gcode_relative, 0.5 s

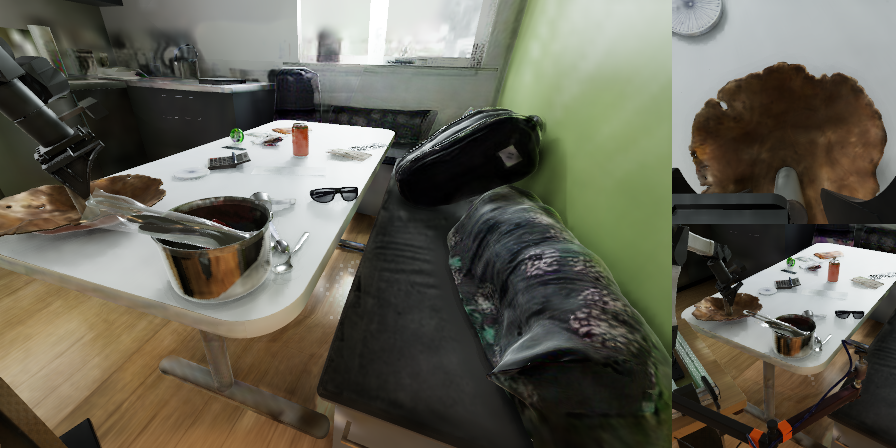R 344 249 74, 41 -4 -91, -8 -100 1, 72. Camera 279 -505 315, 67 55 -50, 65 -76 4

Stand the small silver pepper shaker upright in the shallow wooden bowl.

G91 G1 X-20.4 Y1.2 Z67.7 A-0.1 B0.0 C0.0 S73.6
